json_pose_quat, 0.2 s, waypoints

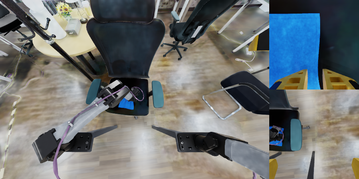R 270 -356 713, 45 0 -89, -2 -100 -2, 93. L 326 14 25, 21 -14 -97, -27 -96 8, 15. Camera 97 0 848, 38 0 -93, 0 -100 0
{"right": {"position": [0.270, -0.356, 0.713], "rotation": [0.005, -0.972, 0.012, -0.234], "gripper": 0.093}, "left": {"position": [0.326, 0.014, 0.025], "rotation": [0.057, 0.983, -0.133, 0.114], "gripper": 0.015}}

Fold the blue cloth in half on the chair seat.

{"left": {"gripper": 0.008}}
